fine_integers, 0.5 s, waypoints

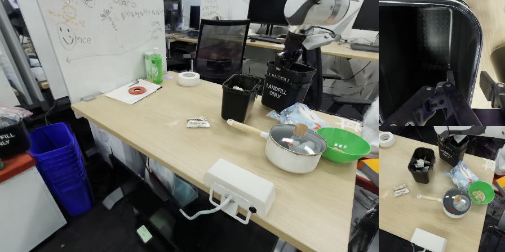R 683 -354 198, 19 -9 -98, 15 99 -7, 39. Camera 262 501 468, 65 -53 -54, -63 -78 1
68279,-35435,19844,2128,29313,-1188,3911

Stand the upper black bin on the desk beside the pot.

68475,-35464,20042,2084,29267,-1196,3963
